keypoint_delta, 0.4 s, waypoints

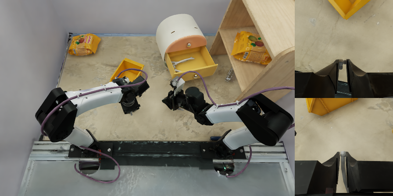R 80 815 412, -70 39 60, 70 20 69, 13. L -90 818 357, -10 95 30, 93 -2 36, 18. Camera 879, -1 89 46, 100 1 0

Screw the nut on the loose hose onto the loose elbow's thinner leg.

R487434477522537497498516484 L517443543524511409560511419
